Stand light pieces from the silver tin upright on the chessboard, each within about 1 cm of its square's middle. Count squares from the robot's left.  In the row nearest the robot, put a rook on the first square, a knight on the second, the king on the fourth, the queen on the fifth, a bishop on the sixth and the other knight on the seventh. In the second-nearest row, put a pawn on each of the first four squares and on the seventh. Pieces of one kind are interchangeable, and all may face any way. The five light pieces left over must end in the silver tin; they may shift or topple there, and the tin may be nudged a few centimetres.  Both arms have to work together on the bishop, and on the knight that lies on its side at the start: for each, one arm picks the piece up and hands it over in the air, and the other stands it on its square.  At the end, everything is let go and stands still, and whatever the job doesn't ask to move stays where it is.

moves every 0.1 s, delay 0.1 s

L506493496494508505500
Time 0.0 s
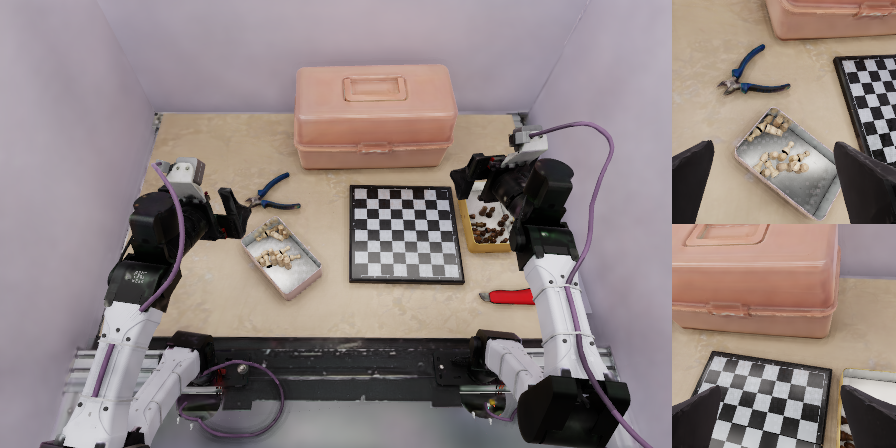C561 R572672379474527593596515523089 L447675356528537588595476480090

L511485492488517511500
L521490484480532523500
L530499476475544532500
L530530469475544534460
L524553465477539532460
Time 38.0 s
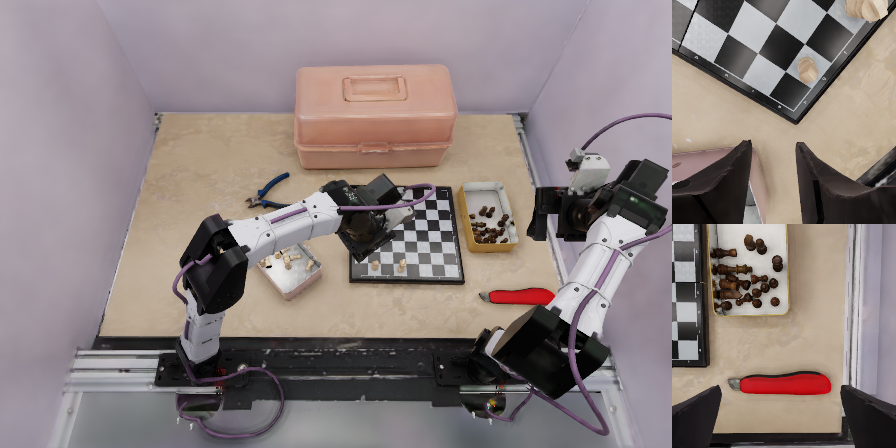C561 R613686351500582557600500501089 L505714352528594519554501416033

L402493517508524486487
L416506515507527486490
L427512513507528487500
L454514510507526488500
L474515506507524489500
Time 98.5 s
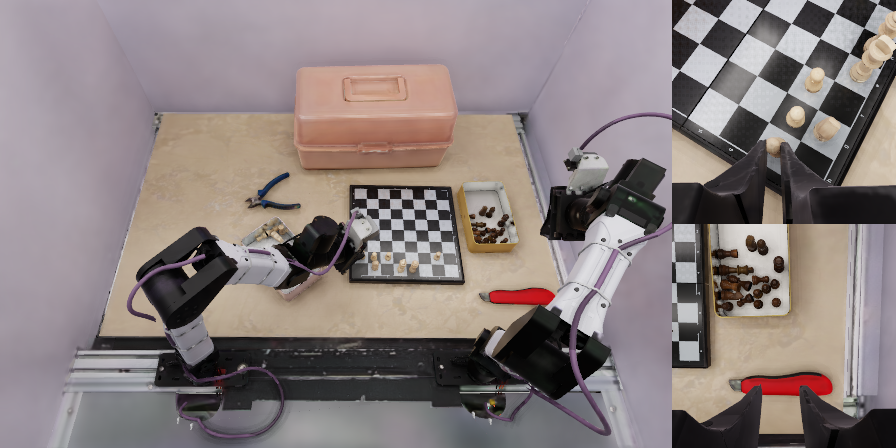C561 R612687351500582557600500501028 L518729357575550543550500413010

L500503501
hold
hold
hold
L500501501500500500520
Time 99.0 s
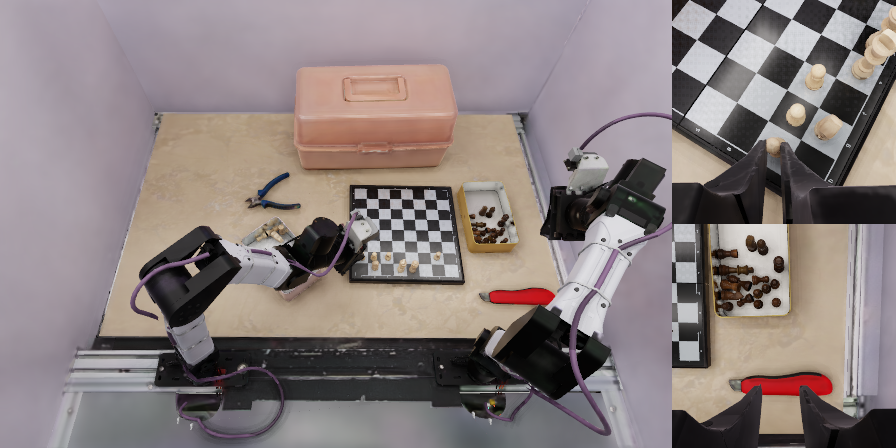C561 R612687351500582557600500501028 L518729357575549543550500413010

L500501501500500500520
L500501501500500500518
hold
L500497501
L500497501
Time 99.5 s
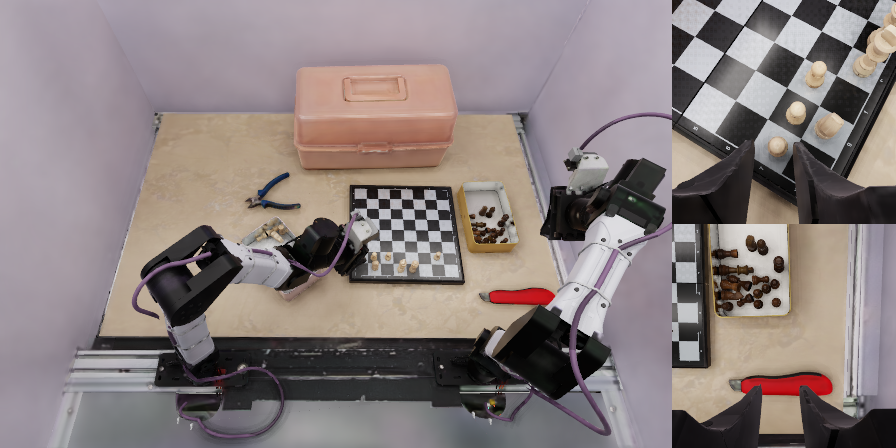C561 R612687351500582557600500501028 L518730357575550543550500413029

L500497501
L501493500
L501489500
L501478500
L500468501
L501456501
L504448504502500498500
L500452504502499498509
L494461503501498499509
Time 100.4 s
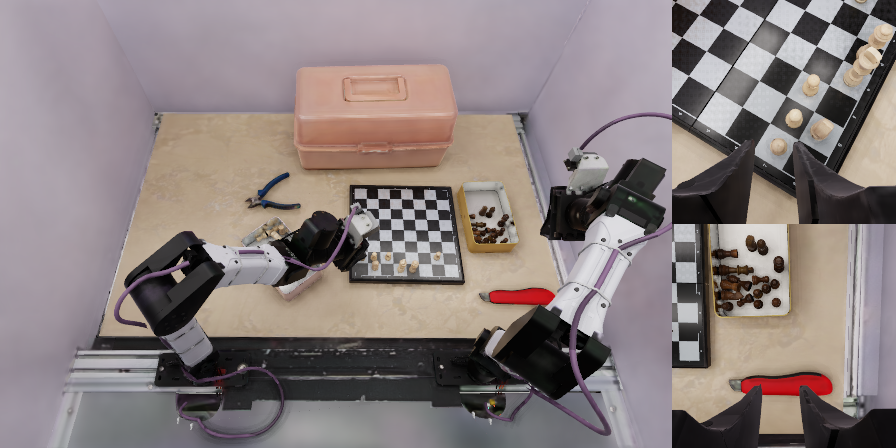C561 R612687351500582557600500501028 L519719357576549544550500413031

L470471504499493501507
L451473507499488501500
L421477514500479500500
L398487515499474501500
L389503516497471502485
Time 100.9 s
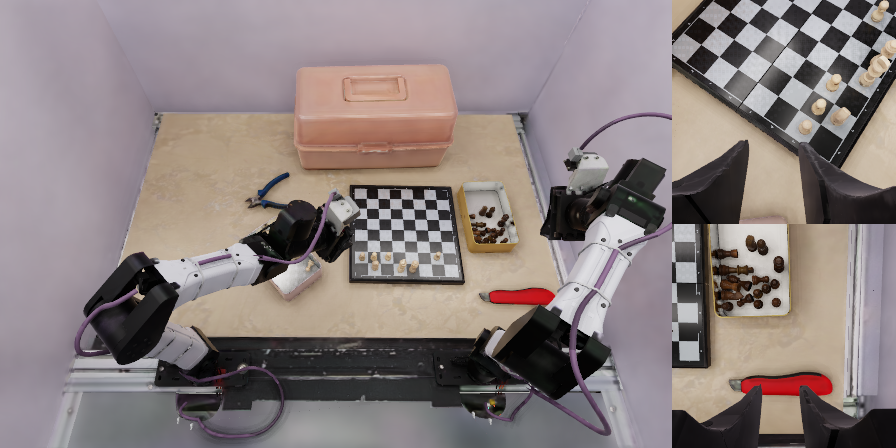C561 R612687351500582557600500501028 L504710359571547553560501420038

L391514517496471502485
L410525516496476502488
L427533514496481502500
L460530510497490501500
L484521510
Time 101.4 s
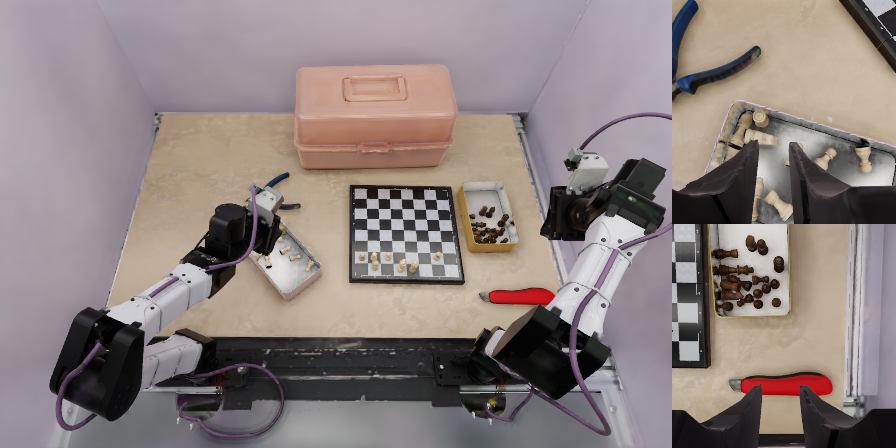C561 R612687351500582557600500501028 L462719367542551575587500451023

L500508508
L504500506503503499500
L504495504503503499500
L503495503503502499500
L502497501
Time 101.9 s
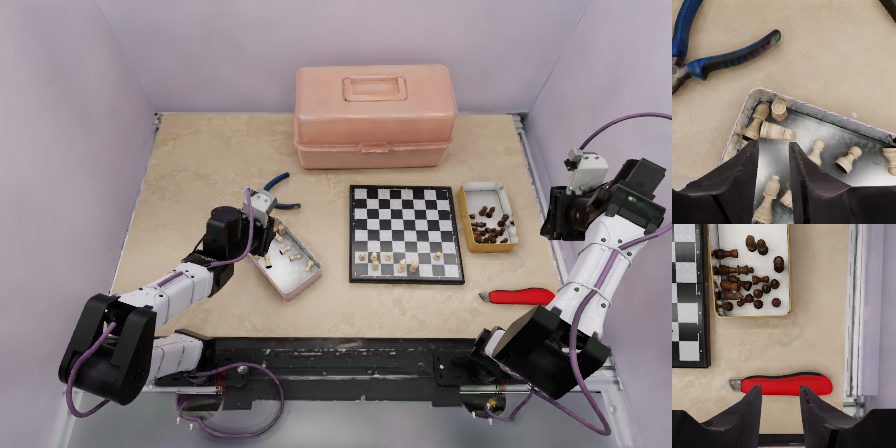C561 R612687351500582557600500501028 L461721369542550576588500452023

L502498501
hold
hold
hold
hold
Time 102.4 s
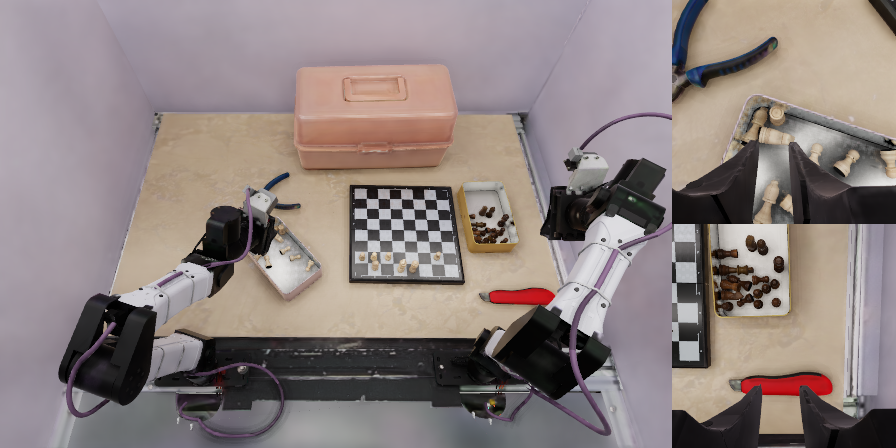C561 R612687351500582557600500501028 L462721369543549576587501450023

hold
L500503501
L502505503
L504510507
L506514510
L508515512
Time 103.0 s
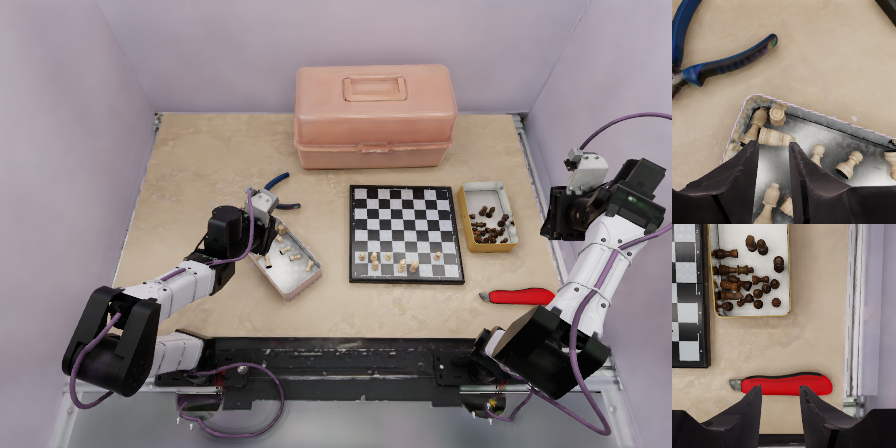C561 R612687351500582557600500501028 L462724370543551575586500450023

L509512513
L508507512503500498500
L507503512504500498500
L507501511504500498500
L507501509503500498500
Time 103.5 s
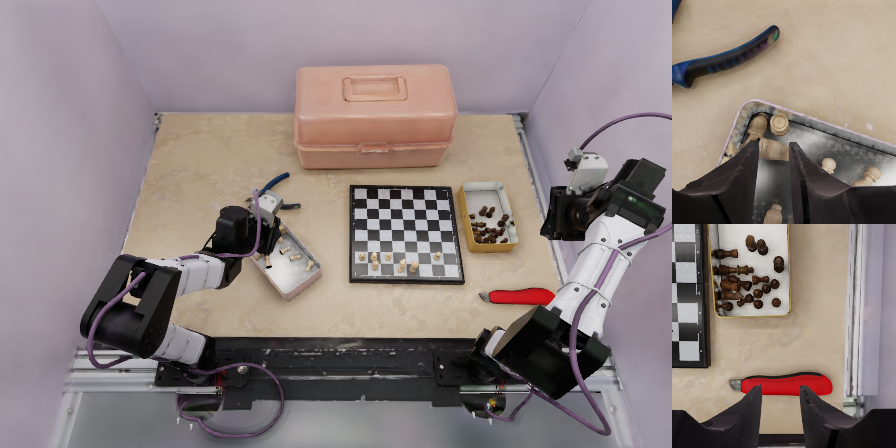C561 R612687351500582557600500501028 L463730373543552574587500450023

L507501508
L507499507
L507499507
L508499507
L507498506
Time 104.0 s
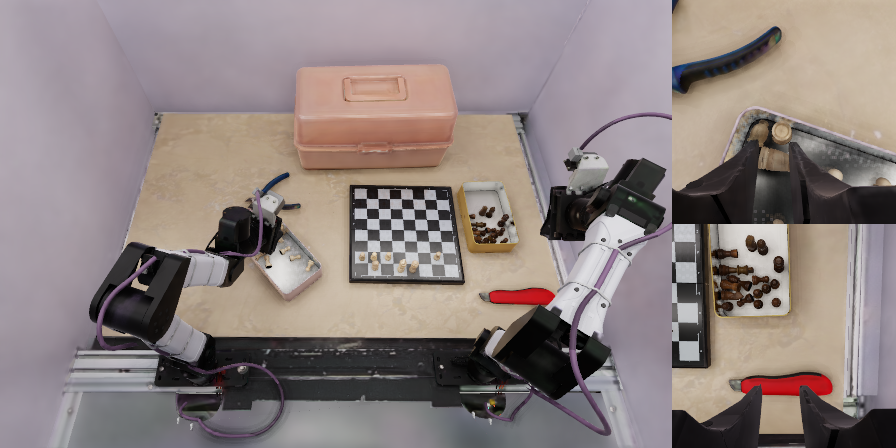C561 R612687351500582557600500501028 L464733375543550575587500450023

L506497505
L505496504
L505496503
L505496503
L505496503
L504496503
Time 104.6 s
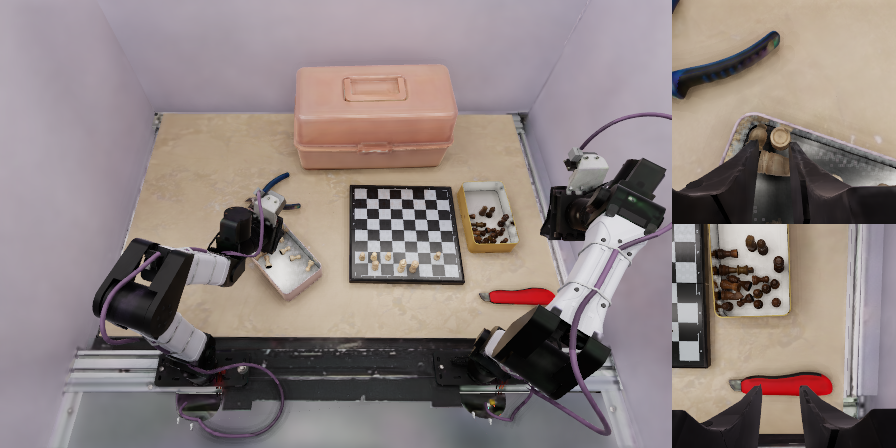C561 R612687351500582557600500501028 L465733375544550575586500449023

L503496504
L501496504
L500498503
hold
hold
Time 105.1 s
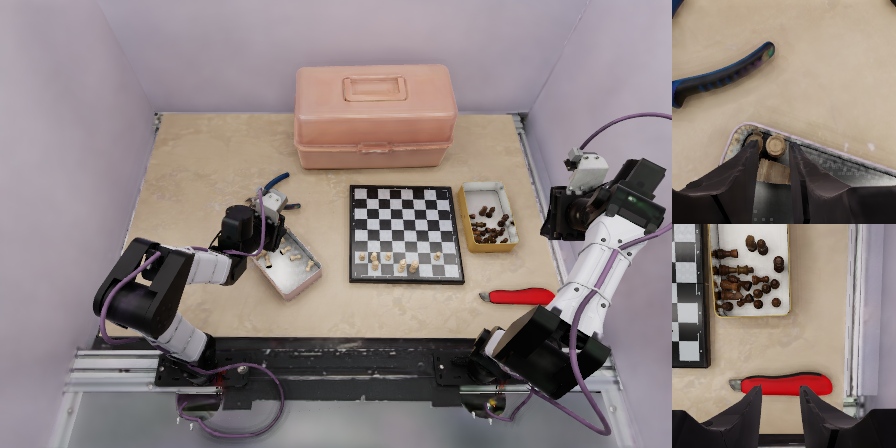C561 R612687351500582557600500501028 L466732376545548575586499449023

L499501499
hold
hold
hold
hold
hold
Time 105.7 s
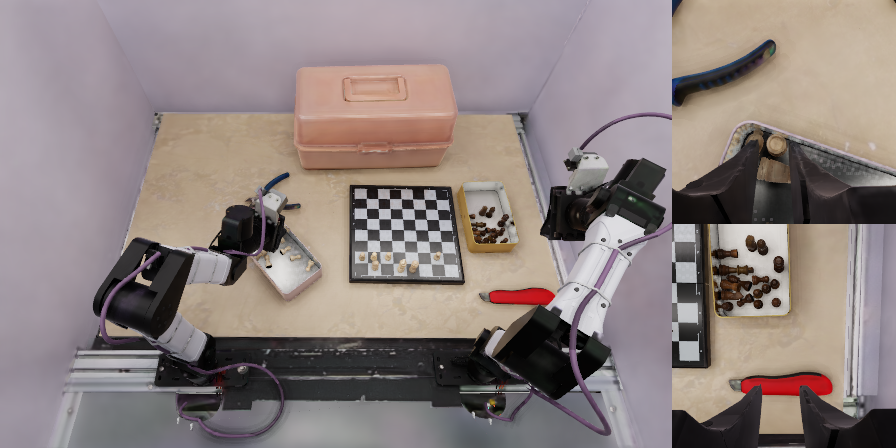C561 R612687351500582557600500501028 L466732376544549575586499449023

hold
L500500500501500500484
L500500500501500500484
L500500500501500500490
hold
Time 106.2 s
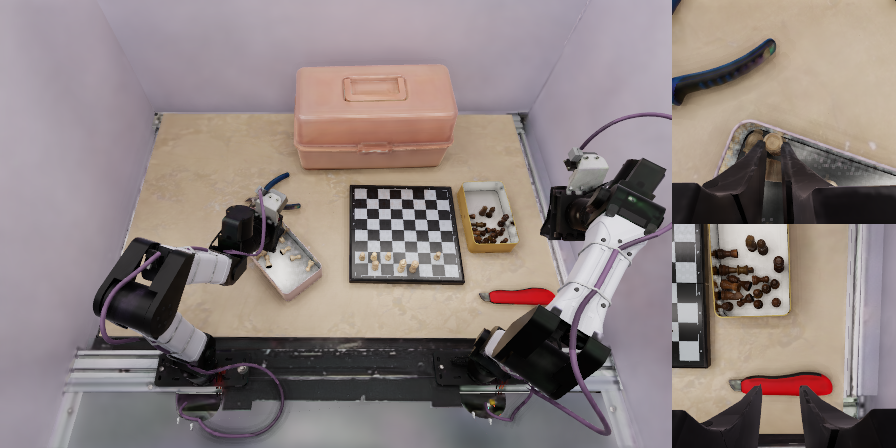C561 R612687351500582557600500501028 L466732376544549575586500450011

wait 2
L499495499500500500504
L498491497
L496481494500500500490
L495470491
L493460489500500500504
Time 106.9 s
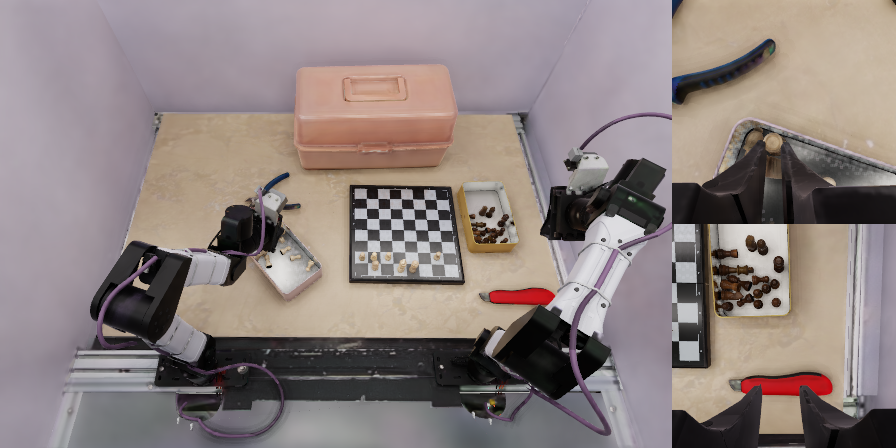C561 R612687351500582557600500501028 L466729375544548575586500449011

L492458487
L493463486
L494470484496500502490
L510483479494502502504
L527489475494505502500
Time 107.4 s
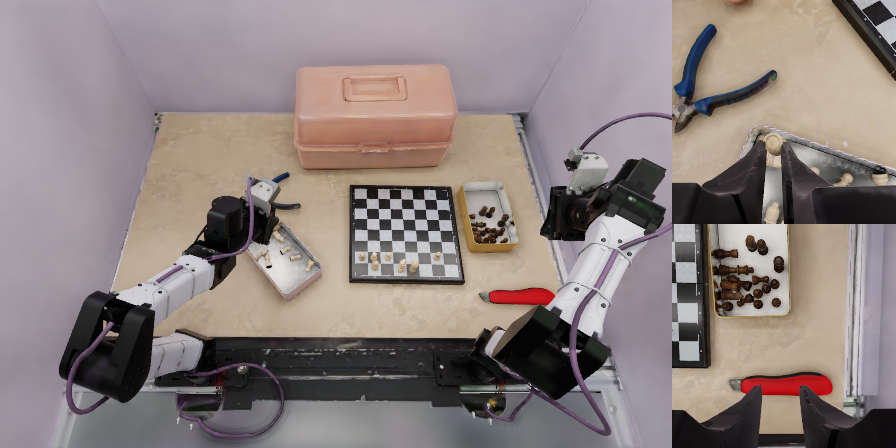C561 R612687351500582557600500501028 L465713373545544578586501449011

L556493467495508502500
L574491463496510501490
L586490462498509500490
L589493465498507500504
L579501471498504501500
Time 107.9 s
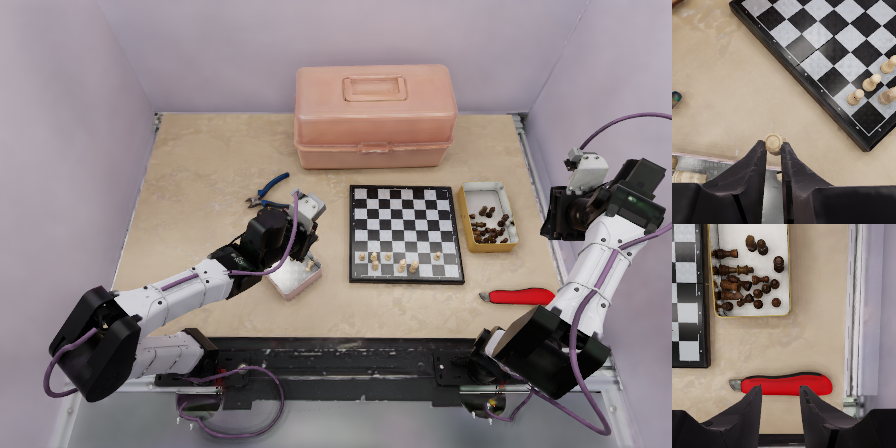C561 R612687351500582557600500501028 L497710356560548564572500431011

L571503476499502500500
L547505489
L530506498501496497500
L513509505502495497500
L506511508502496496500
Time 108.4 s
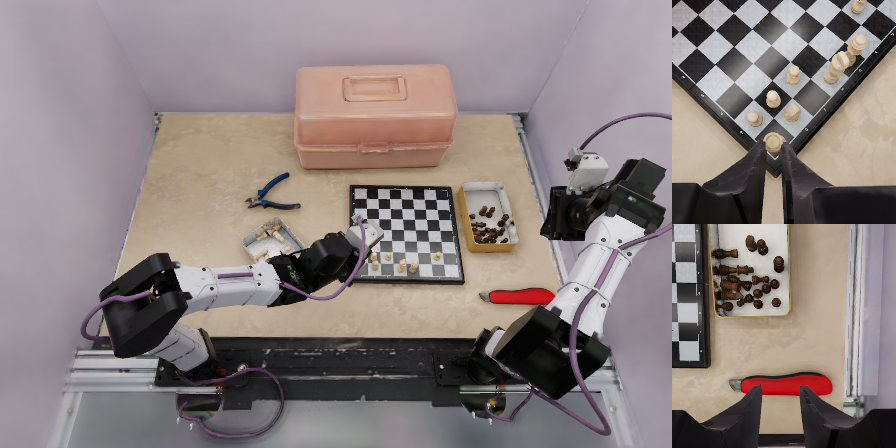C561 R612687351500582557600500501028 L517716347562552559568501427011

L503515508502496497500
L500523505501497498500
L497528503
L496528502
L497520502
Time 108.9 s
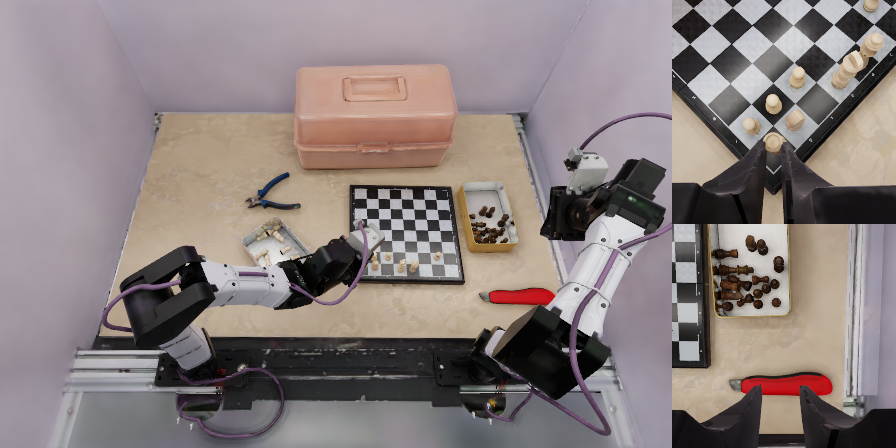C561 R612687351500582557600500501028 L518724348562551560569501428011

L498512503
L498506503
L497503502
L495504502
L494506501
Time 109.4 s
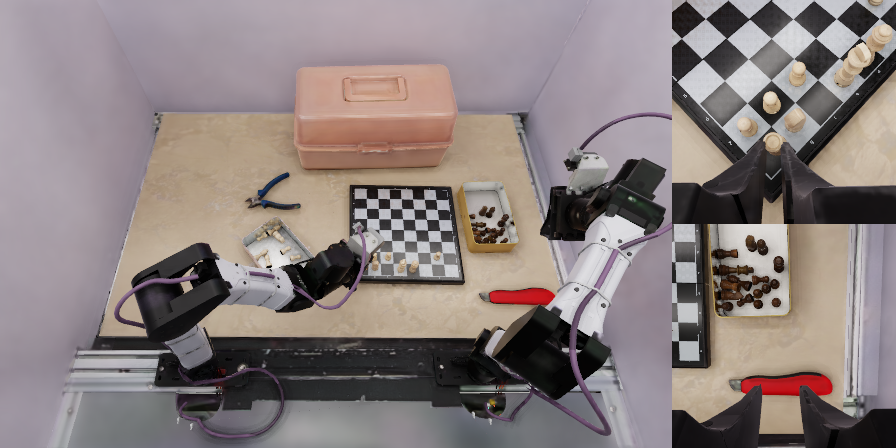C561 R612687351500582557600500501028 L519726349563548561570500428011

L494506501
L494507500
L494506500
L496505500
L498502501
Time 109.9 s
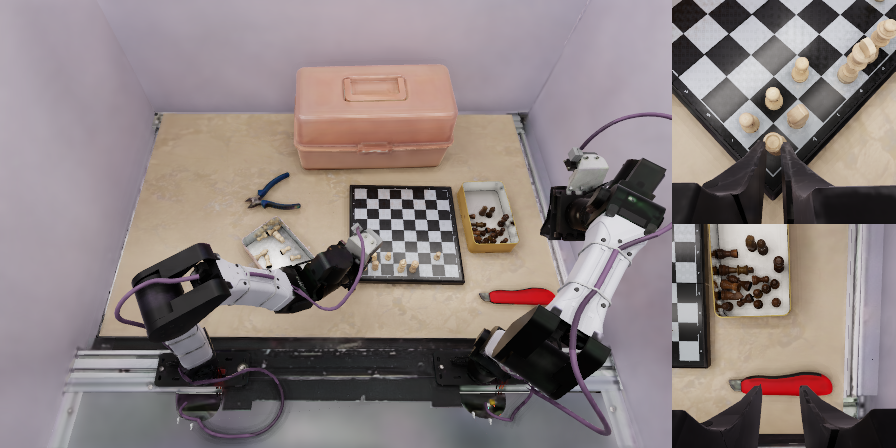C561 R612687351500582557600500501028 L518727349562549561570500429011

hold
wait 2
L500501500
L500502501
L500504501
L500506500
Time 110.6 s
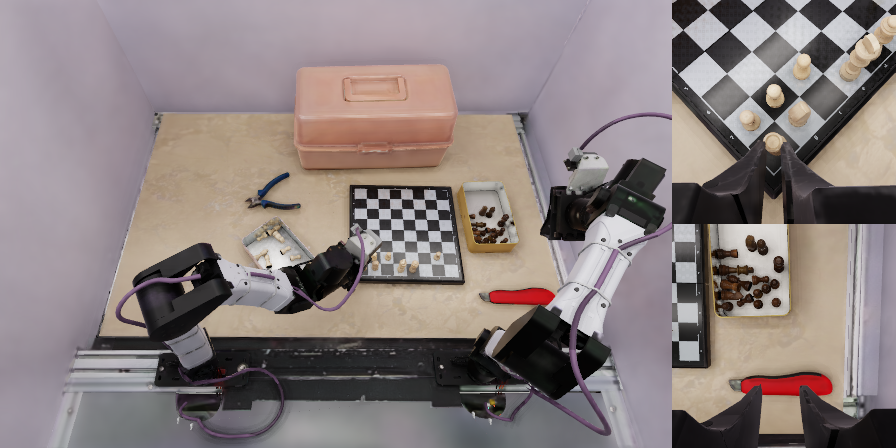C561 R612687351500582557600500501028 L518728349562549561570500429011

L499505500
L499502500
hold
hold
L500500501500501499521
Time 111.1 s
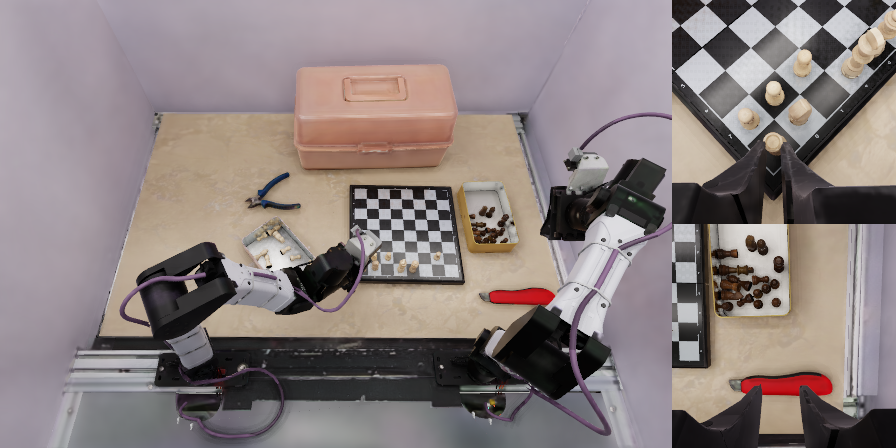C561 R612687351500582557600500501028 L518729349562550561570500429011

L500500500500501499521
L500500500500501500517
hold
hold
hold
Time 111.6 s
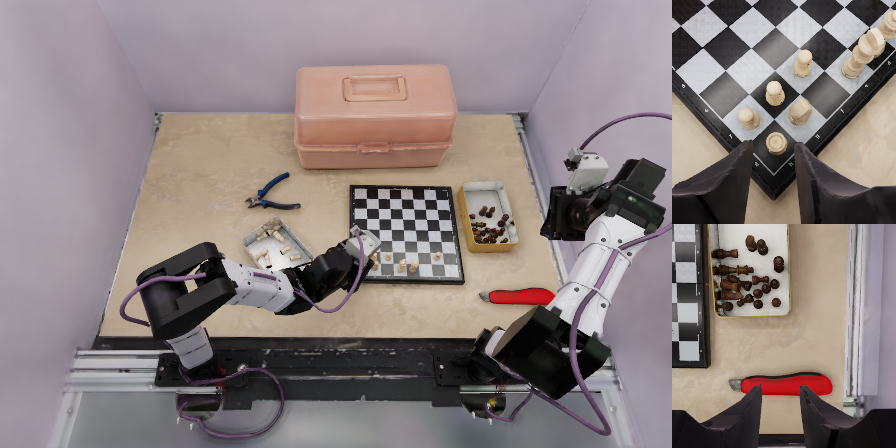C561 R612687351500582557600500501028 L518729349562549562571500429031

hold
L500495500
L500491500
L500481500
L501470500
L503457501
L506449503502500497500
L501456503501498498500
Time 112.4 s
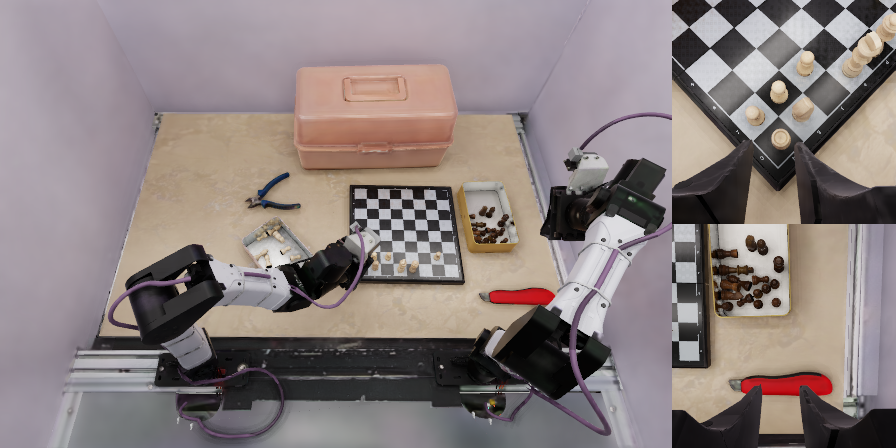C561 R612687351500582557600500501028 L518722349561549561571500429031

L496466502499496500500
L477477506494485503500
L462480512490473503500
L438482522484455502500
L419485528480442501500
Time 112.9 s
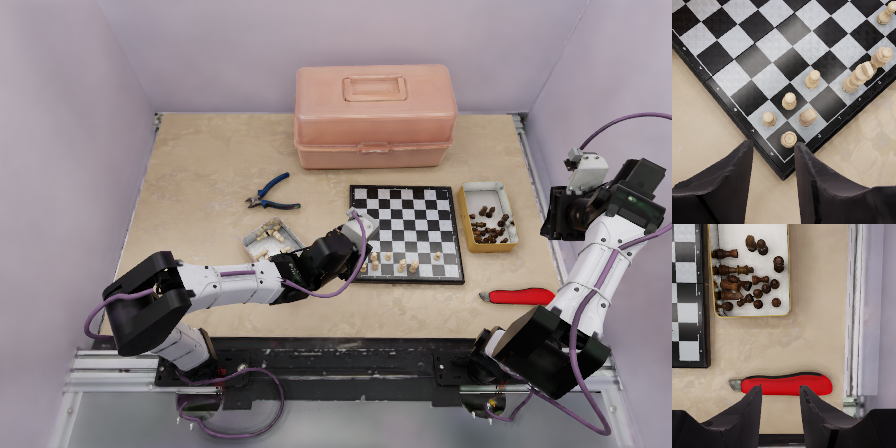C561 R612687351500582557600500501028 L511714351550555567581496441031

L402494531476432498491
L391503529474427496491
L391511524475428492493
L397513520478431490500
L419516514483444490500
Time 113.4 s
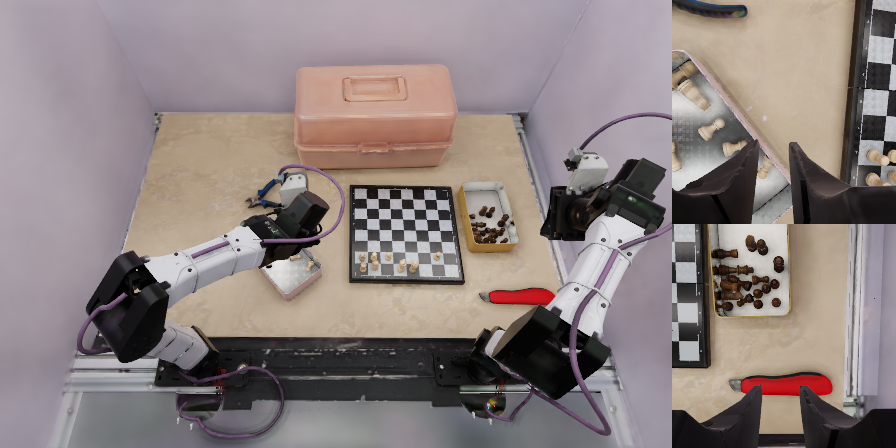C561 R612687351500582557600500501028 L476714366497574567595482524023

L438519511487455491500
L465519504492472494500
L484516501495484496500
L496509498497493498500
L499505496498496499500
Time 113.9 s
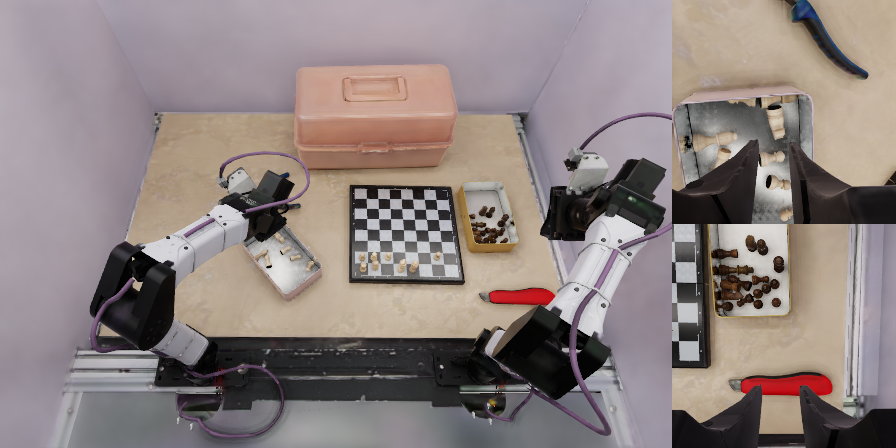C561 R612687351500582557600500501028 L460720370480581555577478560023

L499504496
L498503496
L498503496
L498503496
L497503496
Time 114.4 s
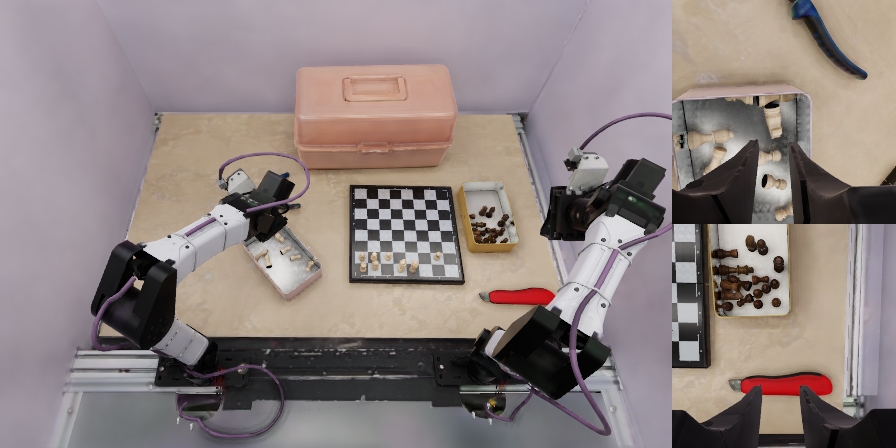C561 R612687351500582557600500501028 L460720370480581555575477562023

L497503496
L497503496
L497503496498500502500
L498502497
L498501498
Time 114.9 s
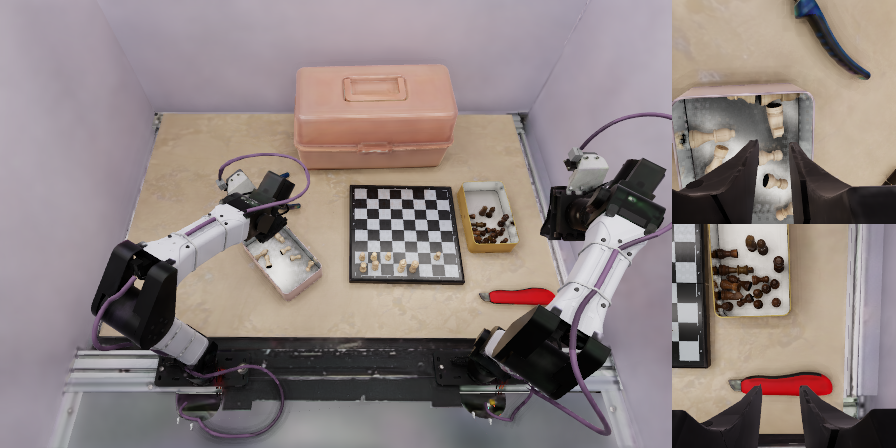C561 R612687351500582557600500501028 L460721369479582553575478562023

hold
hold
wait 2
L500497501
L500495501
L500491501
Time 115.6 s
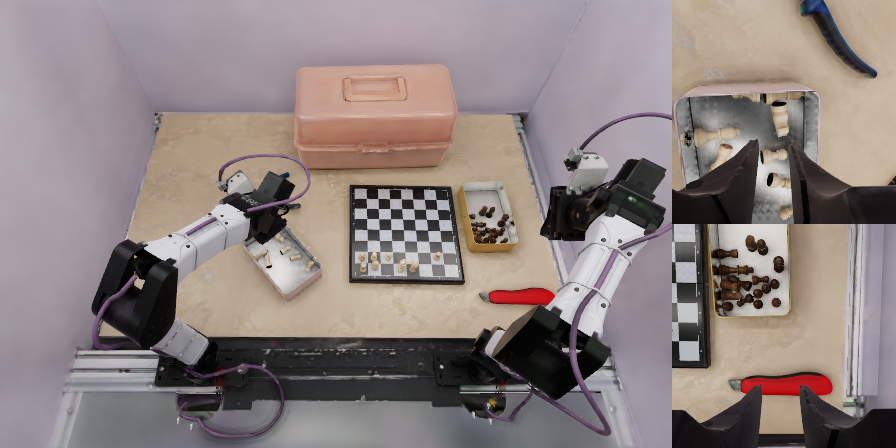C561 R612687351500582557600500501028 L460721368479582552575480563023

L499486502
L500481503
L502476505
L503474506502505499513
L503474505501510499513
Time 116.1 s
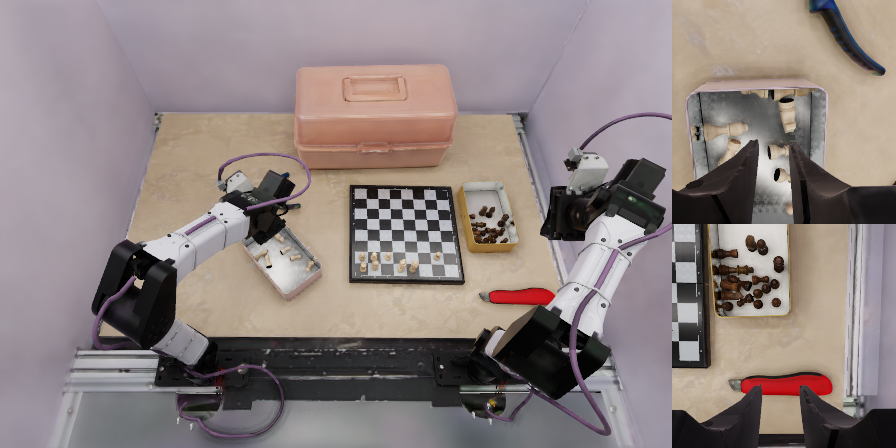C561 R612687351500582557600500501028 L459720367477583550576483563026

L504478504499520500510
L506481502497530500500
L507483502495542500500
L510483502493551501500
L513483503493562503500
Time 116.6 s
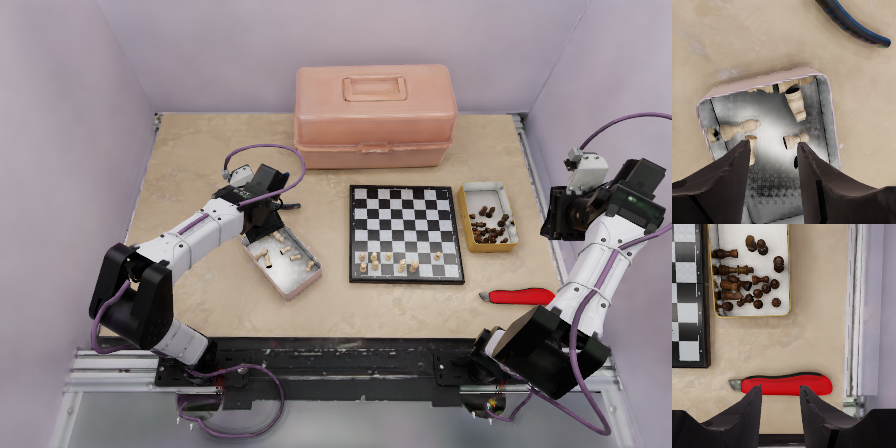C561 R612687351500582557600500501028 L457719366488588546592492539035

L516481503494570505500
L516484500494577509500
L514490497493582512500
L512494495495585515500
L510495494498587516500
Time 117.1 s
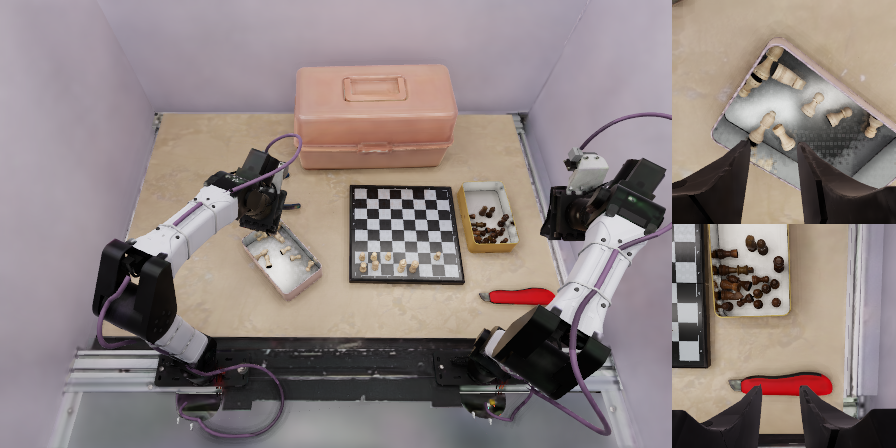C561 R612687351500582557600500501028 L460716366510593536595503467035

L510494494503587515491
L511492495506587514491
L514490497509583511493
L514489497511580509500
L513489498513572505500
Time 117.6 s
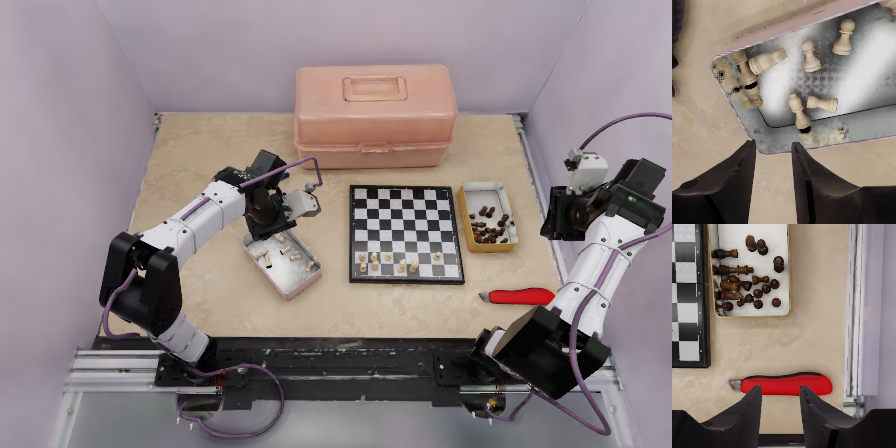C561 R612687351500582557600500501028 L460717364517597520517517403027

L512490495513567502500
L512496497512558499500
L514501501511551497500
L515508504509539495500
L514510508508530494500
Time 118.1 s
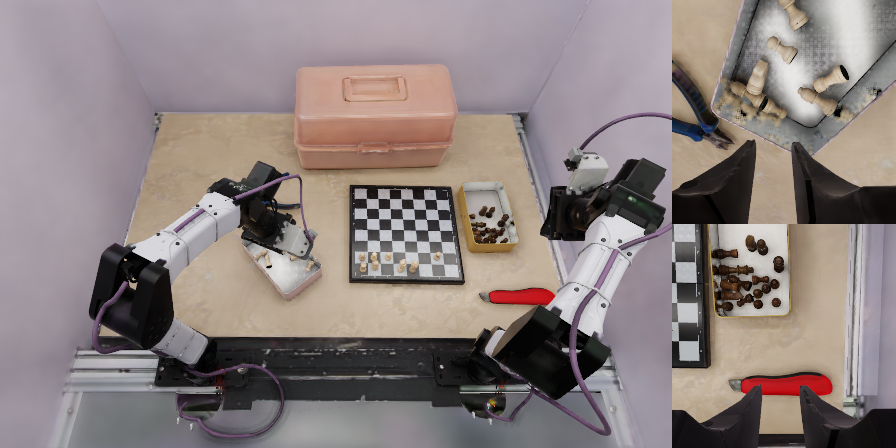C561 R612687351500582557600500501028 L461719362521597514453523415027

L514507510507520493500
L514504510505513492500
L513500508504508493500
L512500505502505493500
L510500502500504494500
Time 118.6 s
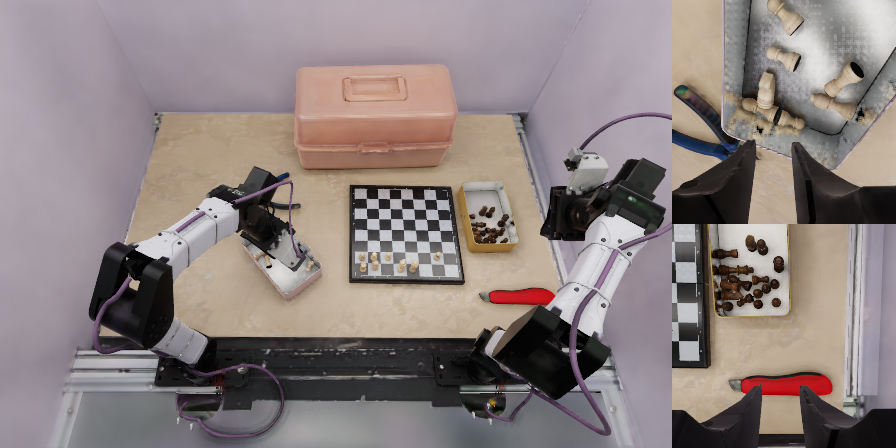C561 R612687351500582557600500501028 L462721364525595517442528424027

L510500500500503494500
L509500500499503494500
L509500500499503494500
L508499500499503494500
L506499500499502496500
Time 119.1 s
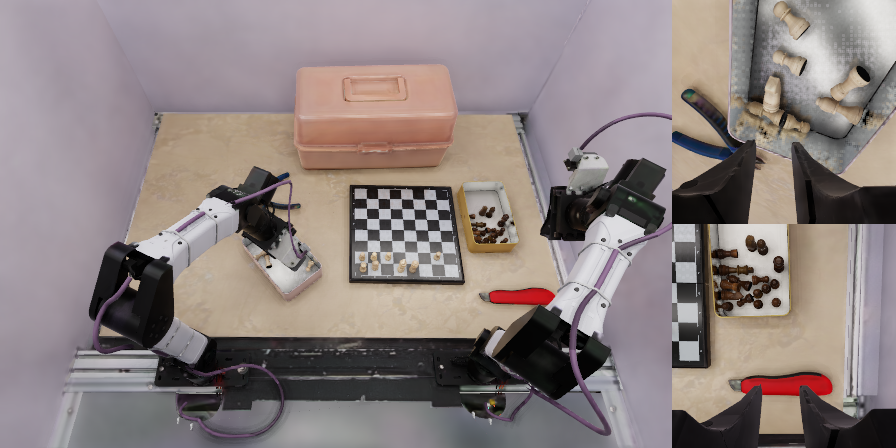C561 R612687351500582557600500501028 L463721365528595516441530425027

L504500500
hold
hold
hold
hold
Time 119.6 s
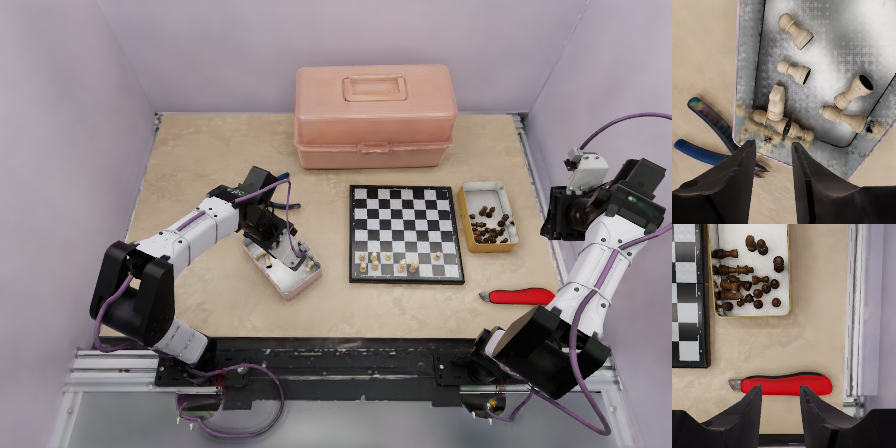C561 R612687351500582557600500501028 L464722364531594515441531425027

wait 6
L499502502
L499505503
L498512507502500500500
L498519510
L498526512
L498527511
L500523510
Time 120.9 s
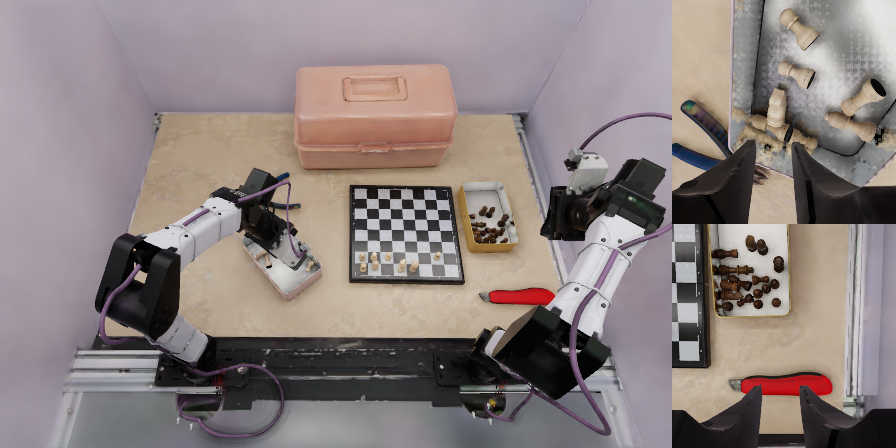C561 R612687351500582557600500501028 L464728367530594515442531425027

L500518508
L501514507
L500513505
L499513504
L499512502
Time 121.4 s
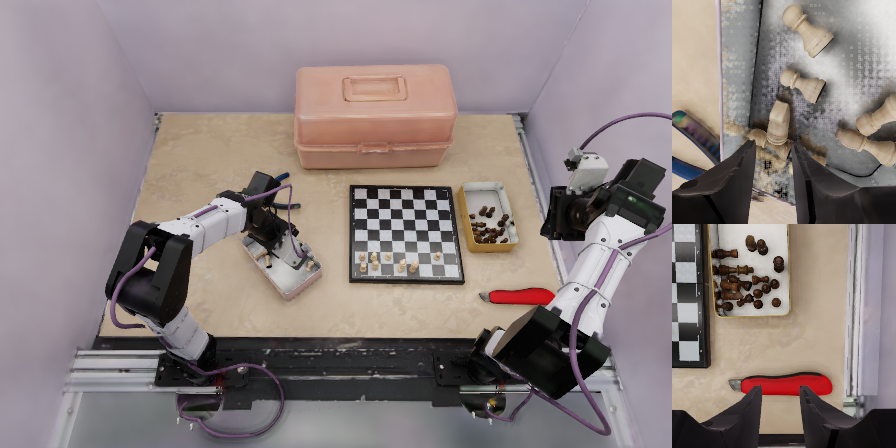C561 R612687351500582557600500501028 L464733371530594516442532425027

L499512502
L500512501
L499510500
L499508498
L499505498
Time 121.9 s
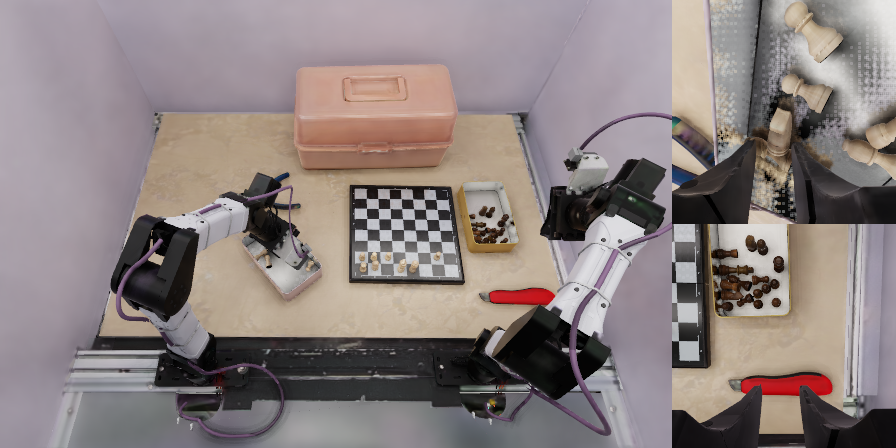C561 R612687351500582557600500501028 L464736372530594517441532426027

L499504497
L499504497
L499504496
L499504496
L499503497
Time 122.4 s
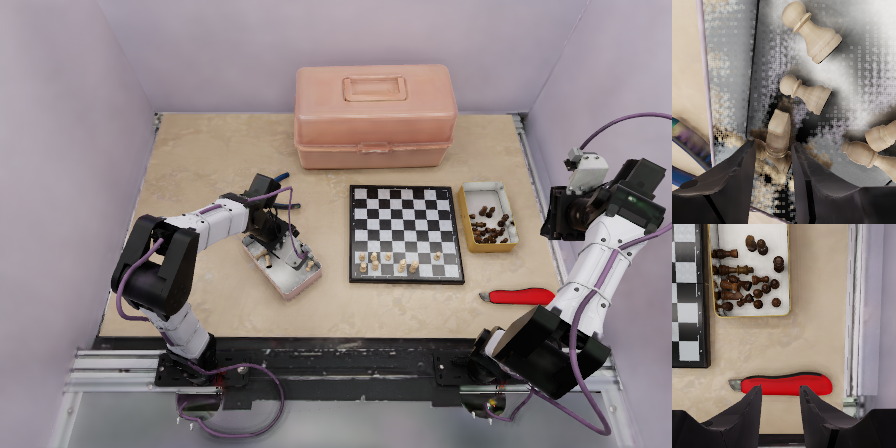C561 R612687351500582557600500501028 L464737372530594517441532426027

hold
hold
hold
hold
L501500500500501500482
L501500500500501500482
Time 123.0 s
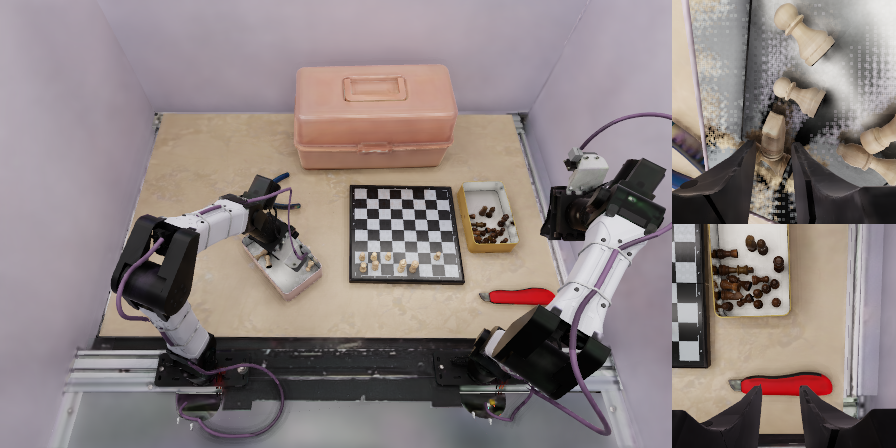C561 R612687351500582557600500501028 L464737371531594516441532426024

L500500500500501500488
L500500500500500500494
L500500500500500500494
L500500500500500500494
R494499502496504500511 L501495499
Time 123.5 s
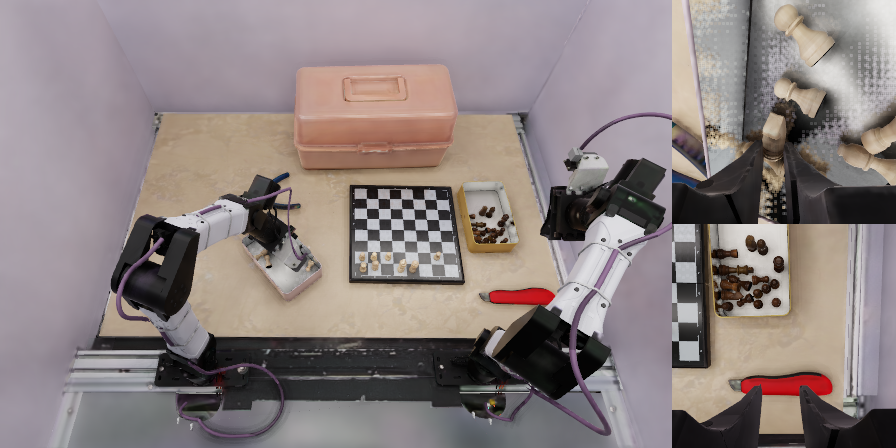C561 R612687351500582557600500501028 L464737371531594516441532426015

R488498504493509500511 L503489498
R471495509484521502509 L507475496
R457492513477531504500 L511462494
R442493516467546509500 L516443493
R434498513460559513500 L520429494503499499490
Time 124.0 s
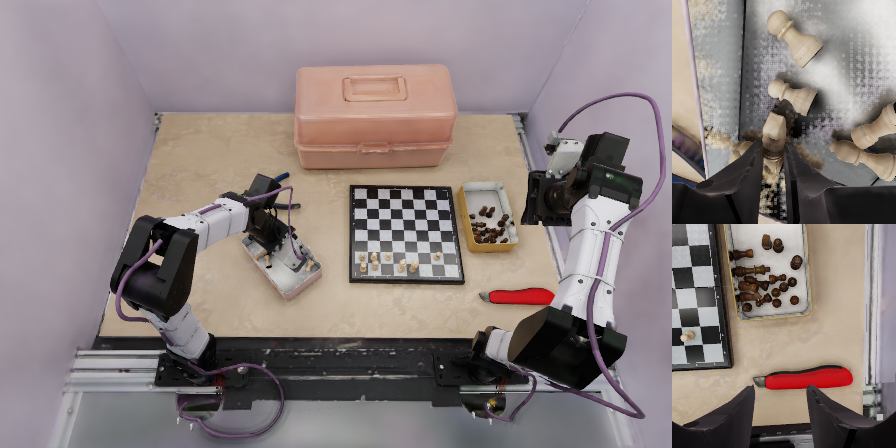C561 R598683359504590543599502488039 L465733370530594514440530426015

R427500510466567524500 L527423492499496498490
R420499507475571532500 L531425488495493497504
R414497504476570538491 L550434486484487492500
R409495510475566545491 L567444484475482486490
R415503515467559544493 L589457485465475476490
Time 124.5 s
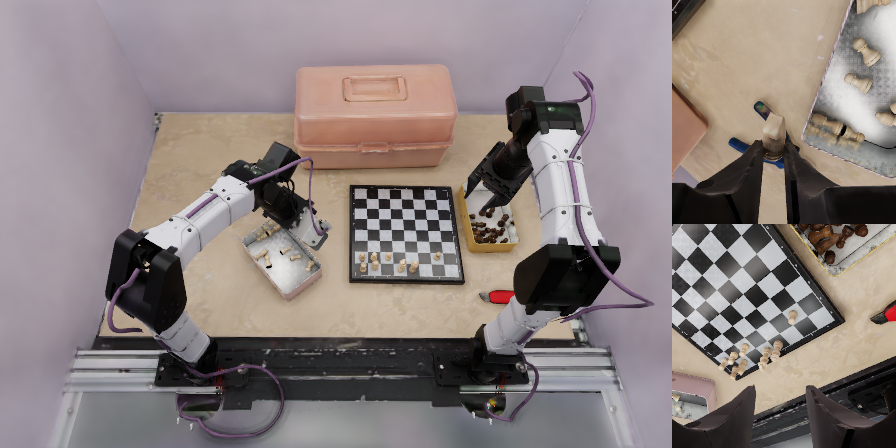C561 R573684367492599515570517431034 L481707371538591515445535425015

R423512515458551541500 L601467484459470469504
R442522511465538531500 L606464484459466461500
R456528505474528522500 L610455488463464456500
R473520498485517513500 L601464493472466456490
R484511499493511508500 L593474501480469458490
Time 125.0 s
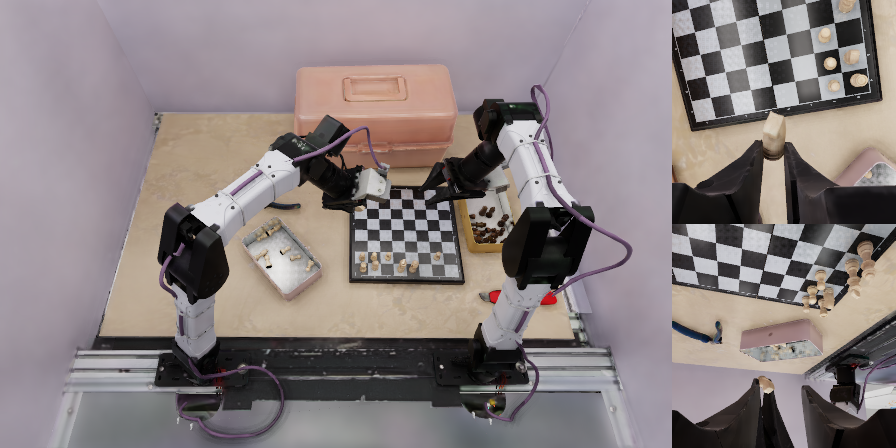C561 R550695372456589491520500402031 L520697370570571501490511401015

R490499502498506505500 L567504504488477468504
R493496499499503503500 L544521507494484477500
R494495496499502502500 L529508511500490483500
R495495494498501502500 L521493512503494487490
R495495493498501502500 L517481511505496489490
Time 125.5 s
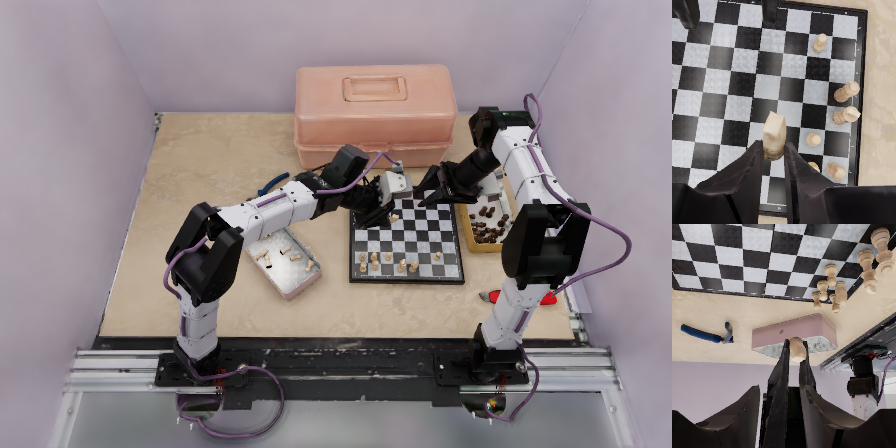C561 R549696374453588494515501401031 L534708368583556508511497401015

R495495493497501502500 L513479508505498491504
R496495493497501502500 L510483504504498494500
R497495493 L508486502503499495490
R498496493 L506488502502499496490
R499497494 L503490502502499498504
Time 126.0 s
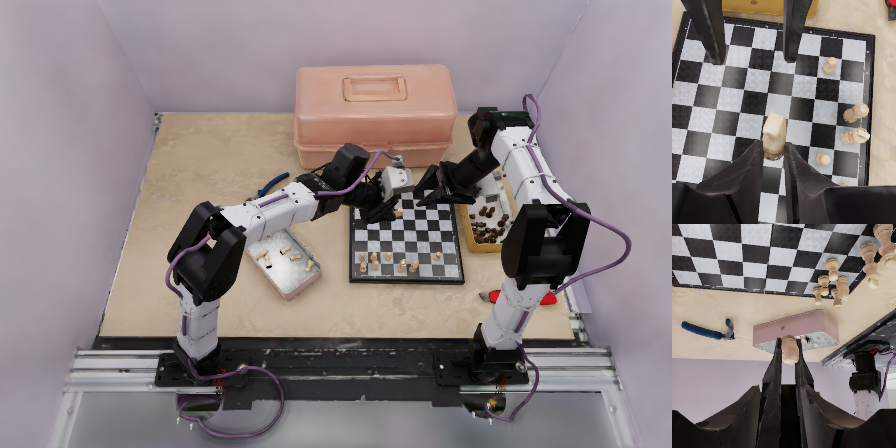C561 R548696374451587493514500401031 L537705371585551511513500401015

R500497496 L501493501
R500499498 L500494500
L500494500501500500490
L500495500
L500495500501500500504
